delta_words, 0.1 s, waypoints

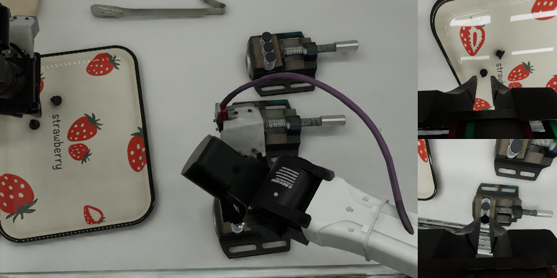R 56 749 197, -11 89 45, 98 1 22, 17. L -306 805 372, 0 94 33, 100 0 1, 25. Camera 857, 1 93 37, 100 -2 0

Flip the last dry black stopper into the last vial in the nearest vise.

R tipleft 1 close 17 L tipaway 1 ccw 1 open 1
